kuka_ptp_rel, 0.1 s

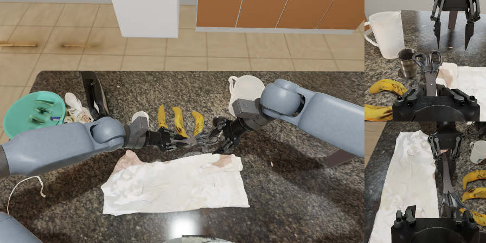R joints -127 -38 92 106 54 -25 -54, 406 -74 184, -8 50 -86, 99 15 0, 60. L joints 127 38 -71 -110 -78 0 22, 438 19 140, 18 -79 -59, -98 -22 0, 20. Camera 109 31 889, 49 0 -87, 0 -100 0

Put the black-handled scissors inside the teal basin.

R: PTP_REL {A1 0.01, A2 -0.01, A3 0.02, A4 0.04, A5 -0.05, A6 0.07, A7 0.03}
R: GRIP(60.3)
L: PTP_REL {A1 -0.62, A2 -1.62, A3 0.18, A4 1.65, A5 -0.87, A6 0.56, A7 -1.02}
L: GRIP(0.0)
